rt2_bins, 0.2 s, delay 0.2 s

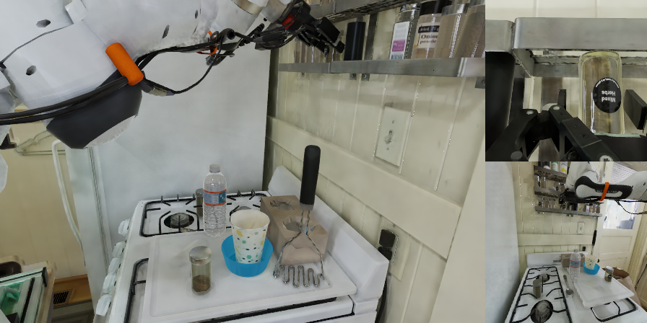R 820 45 561, 84 -17 -51, 20 98 -1, 60. Camera 266 -540 513, 44 84 -32, 89 -45 3

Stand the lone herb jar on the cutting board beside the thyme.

0 128 128 128 128 128 128 79
